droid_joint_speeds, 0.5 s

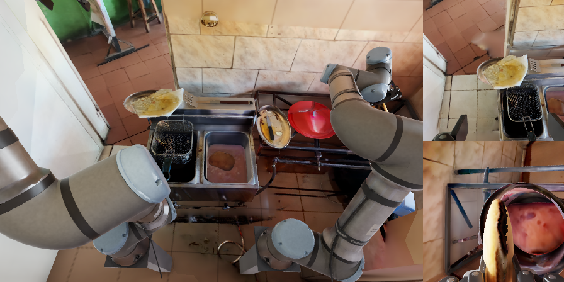R joints -110 -117 -82 -58 59 -206, 576 -794 1097, 1 -56 -83, -2 83 -56, 28. L joints -56 -79 -49 -117 74 33, 413 324 1571, 48 -1 -88, -3 -100 -1, 87. Camera -145 -25 1835, 56 0 -83, 2 -100 1

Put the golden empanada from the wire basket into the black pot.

[0.01, -0.07, -0.10, 0.20, -0.09, 0.01, 0.68, 0.00, 0.00, 0.00, 0.00, 0.00, 0.00, 0.01]
